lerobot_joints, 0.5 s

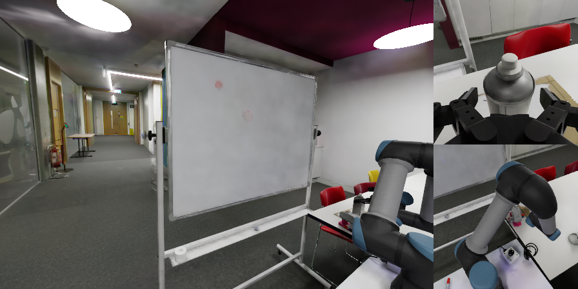R joints -262 -49 114 -199 -44 -37, 400 -587 132, 78 -37 -50, -43 -90 0, 85. Camera -96 881 654, 86 -49 -13, -49 -87 3
{"j1.pos": -261.8, "j2.pos": -48.7, "j3.pos": 113.6, "j4.pos": -198.8, "j5.pos": -43.8, "j6.pos": -36.8, "grip.pos": 100}

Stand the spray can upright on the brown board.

{"j1.pos": -263.8, "j2.pos": -53.6, "j3.pos": 117.0, "j4.pos": -195.7, "j5.pos": -42.5, "j6.pos": -39.0, "grip.pos": 100}
